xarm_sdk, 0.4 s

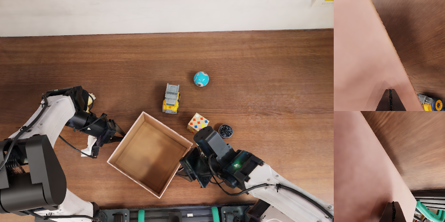R 138 -12 86, -4 68 -74, -77 -49 -41, 0. L 251 157 96, -19 -71 -67, 74 35 -57, 0. Camera 68 27 788, 37 -1 -93, -4 -100 0
right.set_servo_cartesian([138.5, -12.0, 86.2, -150.7, 32.5, -40.5])
right.set_gripper_position(0)
left.set_servo_cartesian([251.4, 157.3, 96.3, -139.6, 27.7, 136.6])
left.set_gripper_position(0)

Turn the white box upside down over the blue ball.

right.set_servo_cartesian([164.7, -13.5, 140.2, -130.3, 16.1, -24.4])
left.set_servo_cartesian([264.0, 144.5, 133.6, -138.7, 44.8, 129.0])
